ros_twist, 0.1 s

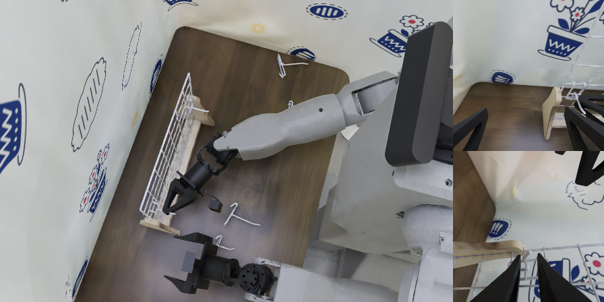R 505 150 213, 42 90 -6, 16 -1 99, 20. L 445 260 278, 92 3 -38, 4 -100 2, 89. Camera 311 264 1431, 7 -24 -97, -96 -28 0

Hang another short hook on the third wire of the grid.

right_twist: {linear: {x: -0.016, y: -0.022, z: -0.003}, angular: {x: 0.00, y: 0.00, z: 0.00}}
right_gripper: {position: 0.020}
left_twist: {linear: {x: -0.012, y: 0.007, z: -0.020}, angular: {x: 0.00, y: 0.00, z: 0.00}}
left_gripper: {position: 0.086}
